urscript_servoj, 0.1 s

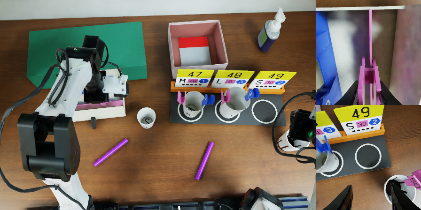R joints -33 54 60 -60 -12 -14, 227 -357 239, 61 -15 -78, -24 -97 -1, 38. L joints -8 112 89 -67 0 80, 365 204 90, 0 0 -100, -100 -7 0, 17. Camera 26 38 897, 35 -2 -93, -4 -100 1
servoj([-0.5754, 0.9407, 1.0487, -1.0426, -0.2052, -0.2503]) # right
rq_move(158) # right
servoj([-0.1356, 1.9555, 1.5501, -1.1650, 0.0039, 1.3998]) # left
rq_move(211) # left

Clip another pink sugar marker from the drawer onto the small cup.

rq_move(156) # right
servoj([-0.1360, 1.8589, 1.5099, -1.1650, 0.0062, 1.3992]) # left
rq_move(228) # left
